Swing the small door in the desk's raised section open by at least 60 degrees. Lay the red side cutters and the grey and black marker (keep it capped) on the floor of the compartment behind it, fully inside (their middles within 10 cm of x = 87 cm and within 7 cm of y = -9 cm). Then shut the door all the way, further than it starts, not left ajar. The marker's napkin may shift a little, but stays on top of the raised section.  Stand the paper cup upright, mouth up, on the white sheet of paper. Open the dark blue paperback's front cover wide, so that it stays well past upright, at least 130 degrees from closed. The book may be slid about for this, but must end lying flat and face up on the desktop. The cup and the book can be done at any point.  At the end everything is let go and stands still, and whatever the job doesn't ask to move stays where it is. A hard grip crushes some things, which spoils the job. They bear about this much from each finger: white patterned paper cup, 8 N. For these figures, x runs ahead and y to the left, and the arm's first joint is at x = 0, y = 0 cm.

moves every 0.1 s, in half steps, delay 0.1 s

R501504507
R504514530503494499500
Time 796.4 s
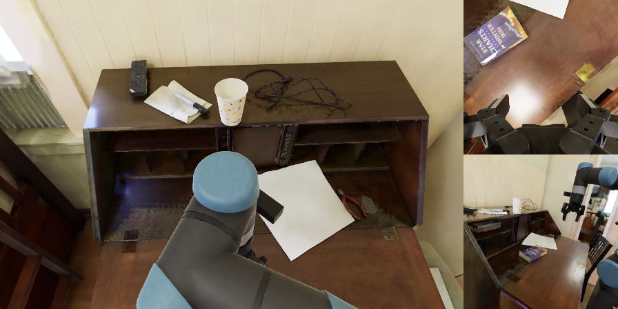C554 R499646296503600502575499434085

R509530562504486497500
R511552600506478497500
R511578634508470498500
R506606663511464497500
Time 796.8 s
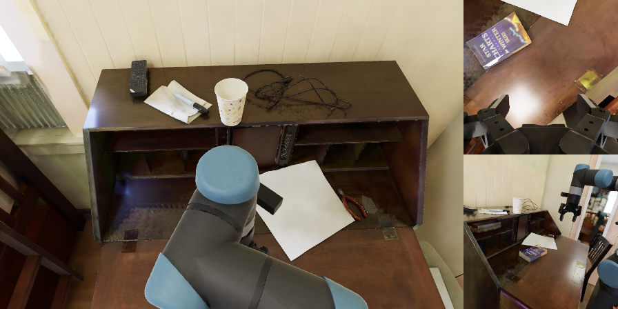C554 R501650304504600504579500438085

R498632682512458495500
R486654691512454495500
R472674690513450493500
R474640643509460496500
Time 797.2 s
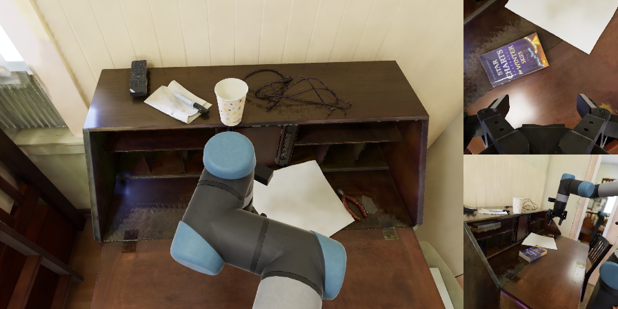C554 R501665327505599510588501453085

R464648631510460494500
R458650618509462496500
R451656610510462494500
R449654597509464496500
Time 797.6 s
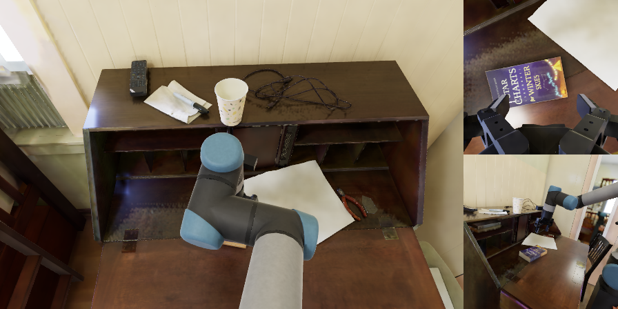C554 R496684345505599517595500470085

R450638578509468496500
R458608555506476497500
R471574532503484499500
R482546515501490498500
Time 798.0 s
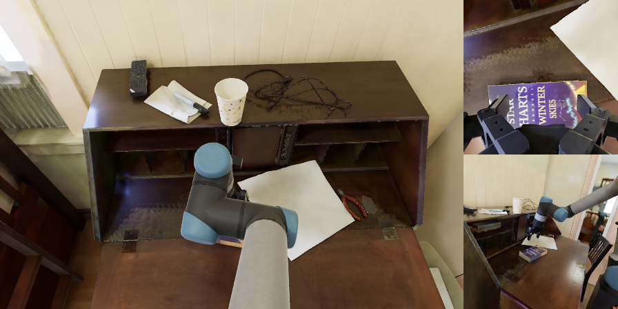C554 R492696353504598520598500480085

R488528505
R494516499
R496512495
R497508494
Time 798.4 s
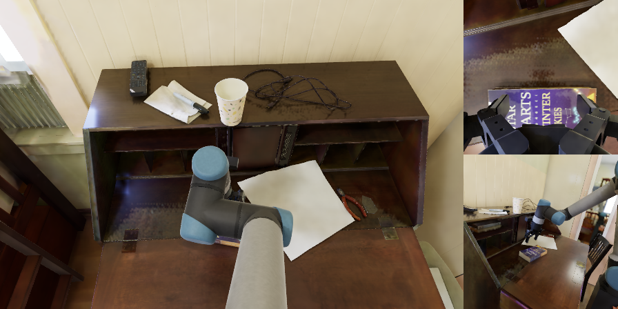C554 R491699354504598521598499482085

R497508494
R497506496
R499504497
hold
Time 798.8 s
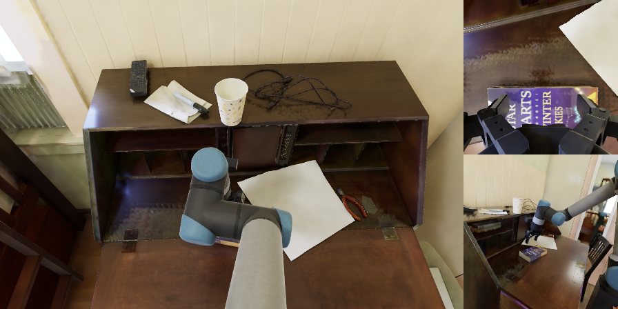C554 R490700354504598520598499482085

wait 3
R501506510499500502500
R504514518496500503500
R504522525495500502500
R508528532492500502500
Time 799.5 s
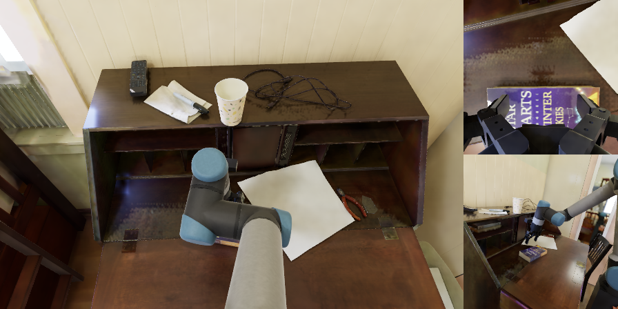C554 R490701354504598519598500483085

R507524529495500502500
R507526529495500502500
R506530526495500502500
R506534526495500502500
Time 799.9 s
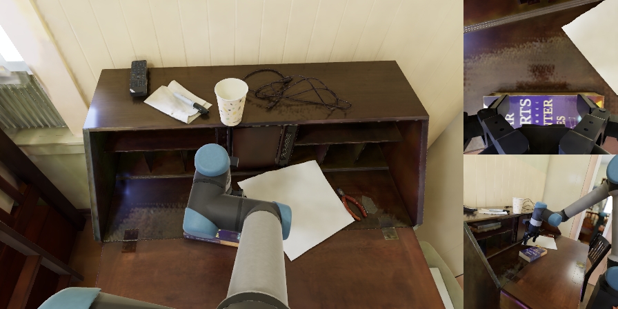C554 R491705358503599516599500483085

R506536526495500502500
R508538527495500502500
R507540529495500502500
R506536526495500502500
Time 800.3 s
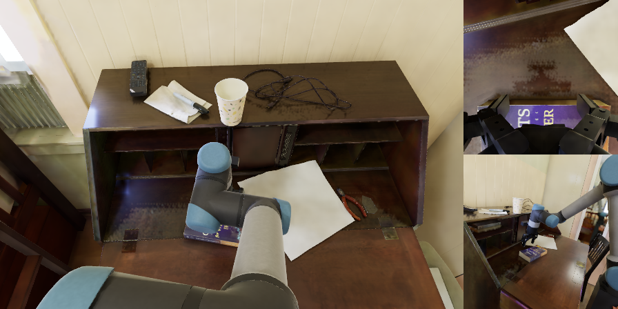C554 R491710360503599514599500483085

R505538519
R504540514
R503544506
R503546504
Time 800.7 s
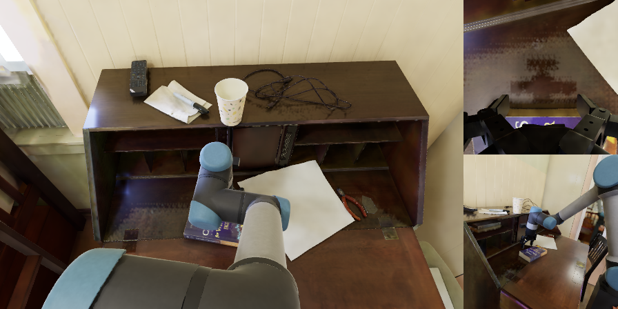C554 R492715362502599512599500483085

R503534504
R501526494
R501518487
R499510481
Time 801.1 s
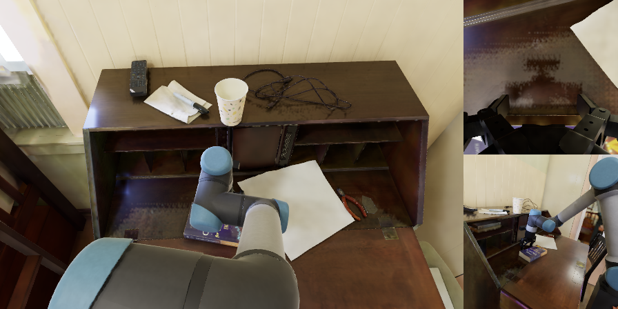C554 R491719362502599512599500483085

R497506476
R499496477
R500484479
R499472481
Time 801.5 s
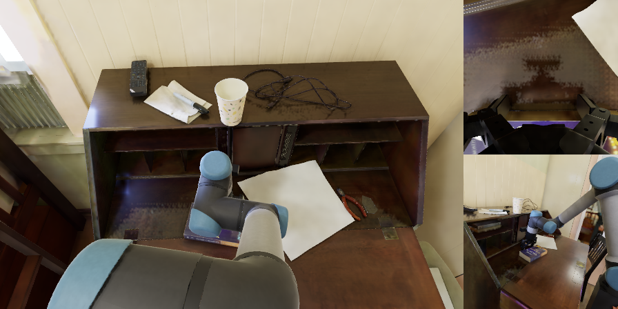C554 R491719359502599512599500483085

R498462483
R499456481493502501500
R497450480487502502500
R497450476475502504500
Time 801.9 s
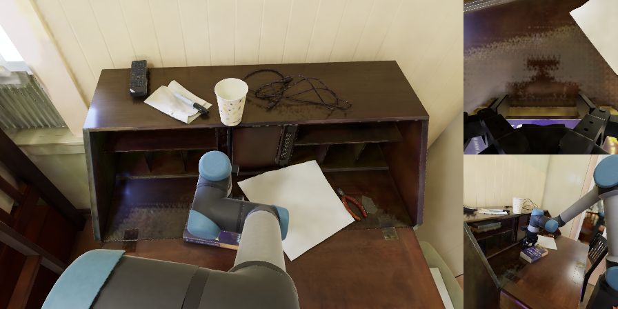C554 R491716357502599510599500483085

R497450476464500507500
R496446470452500508500
R496442466444500510500
R494432458440500510500
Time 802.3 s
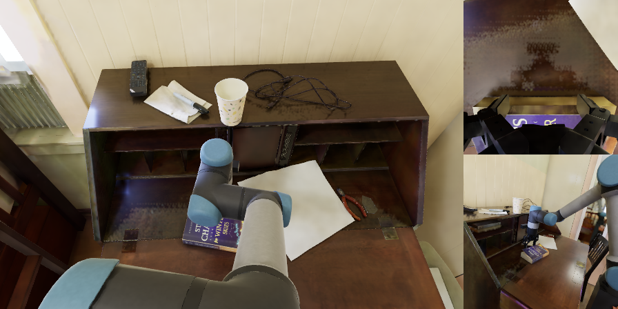C554 R490710353499600491599500483085

R492428448437500511500
R491436447450500509500
R491446450465500506500
R492456452479500505500
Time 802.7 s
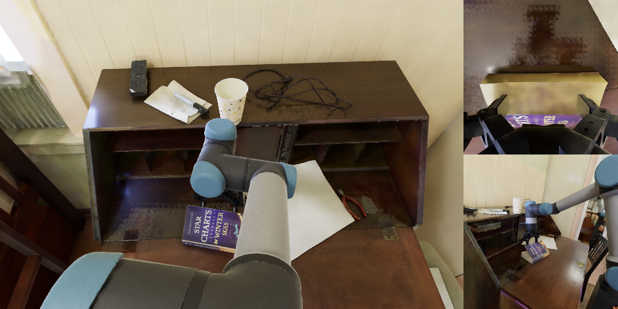C554 R489702346495595469599500483085

R492464457487500502500
R491466458493500501500
R493468459
R492470457
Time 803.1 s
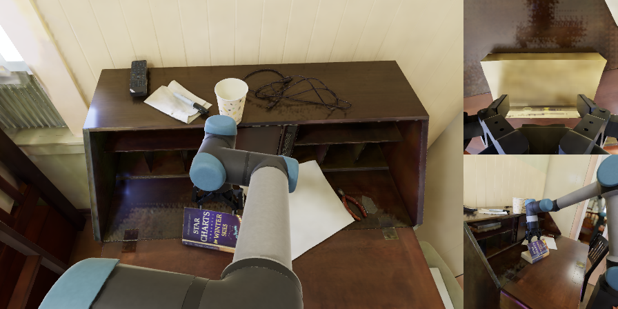C554 R488699342494594466599500483085

R493472459497500501500
R492478457502500501500
R492486457504500500500
R491492454510500499500
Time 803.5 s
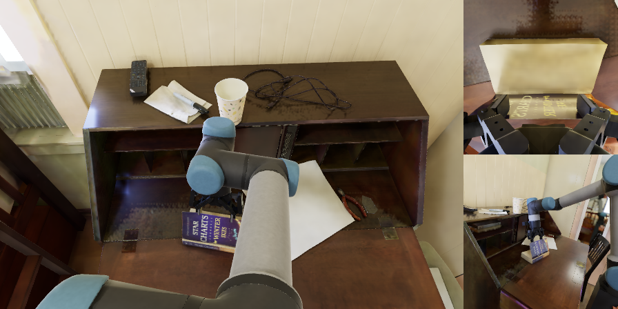C554 R487697336494594465599500483085

R491494454513502498500
R492496452514502499500
R492498452515502497500
R492498452515500497500
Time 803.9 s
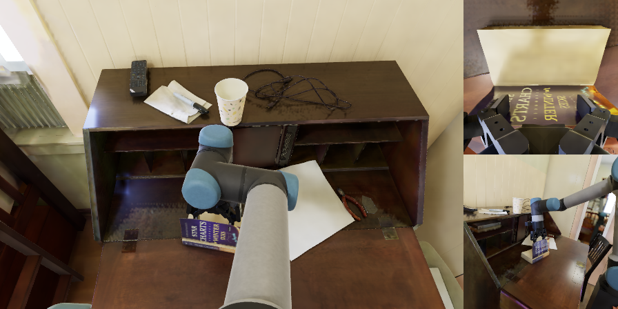C554 R486696330495595470599500483085

R495498463513500498500
R495502463515500497500
R495506463518500496500
R494510462521500495500
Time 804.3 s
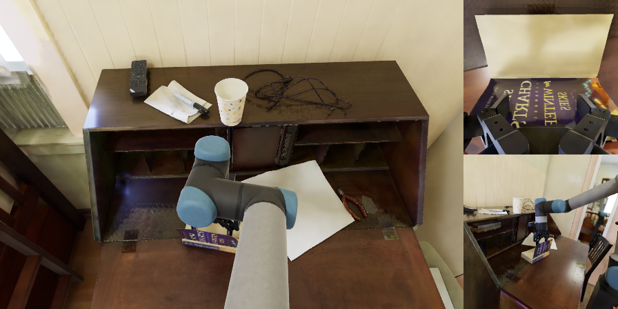C554 R485697326496597475599500483085

R494514460523500496500
R494514458525500496500
R494512465523500496500
R495516468523500496500
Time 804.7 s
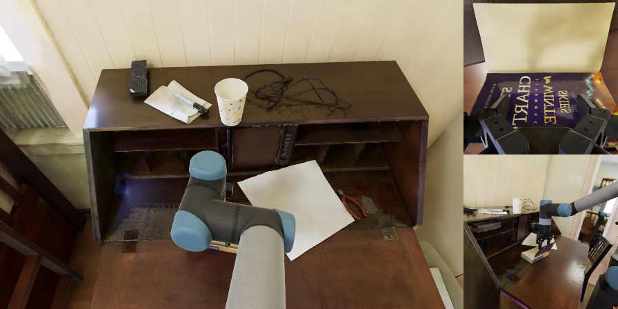C554 R484699321498599484599500483085

R497522469523502496500
R496526470523502496500
R497530469523502496500
R495530468524500497500
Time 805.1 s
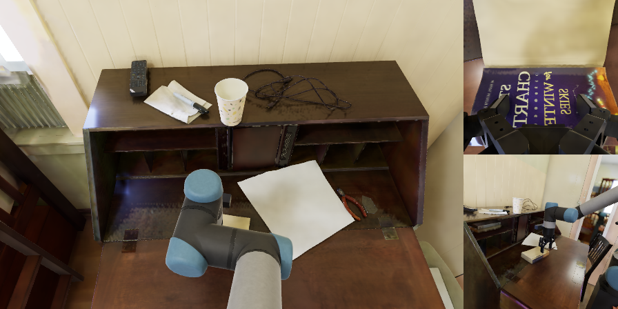C554 R484702318499600493599500483085

R497526473520500497500
R497528476520500497500
R498530478520500497500
R498534478520500497500
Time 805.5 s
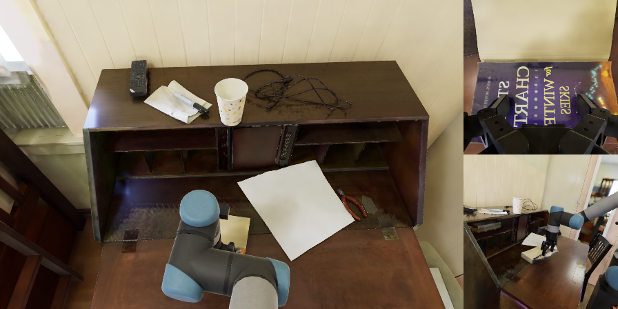C554 R483706314501600501599500483085

R498526483517502498500
R500502500513502498500
R503478515507502499500
R507450533
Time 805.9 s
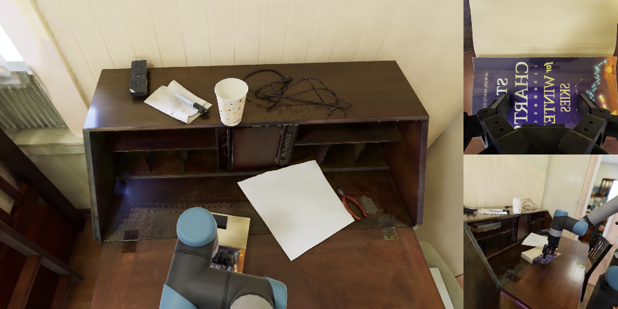C554 R483708313502600508599500483085

R510430549
R510426551
R509428550
R506444538
